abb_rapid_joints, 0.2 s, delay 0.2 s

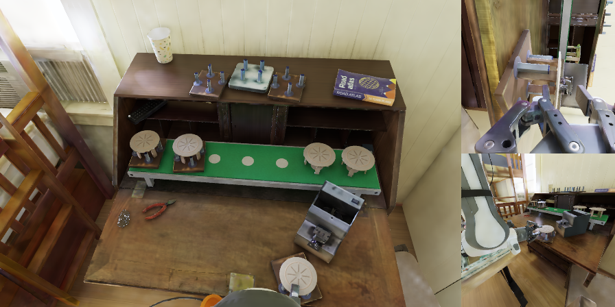R joints -99 26 1 -156 99 97 -92, 204 -352 63, 95 -29 -14, 13 -3 99, 40. Camera -18 -202 947, 64 -1 -77, -6 -100 -4
MoveAbsJ [-99.3,26.4,1.3,-155.8,98.9,97.5,-91.8], vmax, fine, tool0;
g_MoveTo 39.6;

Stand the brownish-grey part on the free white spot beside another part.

MoveAbsJ [-98.9,27.2,1.8,-154.9,100.2,97.6,-91.0], vmax, fine, tool0;
g_MoveTo 40.0;
